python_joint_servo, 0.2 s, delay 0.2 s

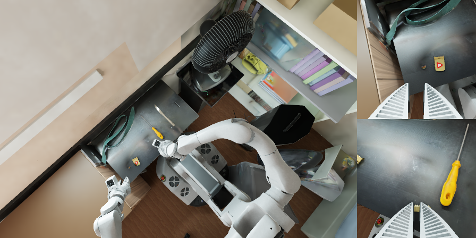R joints 24 -13 -125 -89 155 -24 -42, 568 61 18, 35 14 -93, 37 -93 0, 11. L joints -57 57 147 -92 -118 61 4, 557 349 146, 30 -9 -95, -30 -95 -1, 28. Camera 415 35 1300, 15 -15 -98, -70 -71 0
right.servo_j([0.413, -0.222, -2.174, -1.561, 2.710, -0.413, -0.731])
right.gripper.move(0.011)
left.servo_j([-0.989, 0.994, 2.564, -1.612, -2.060, 1.065, 0.063])
left.gripper.move(0.028)

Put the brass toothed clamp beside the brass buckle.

right.servo_j([0.411, -0.230, -2.175, -1.530, 2.727, -0.420, -0.739])
left.gripper.move(0.029)
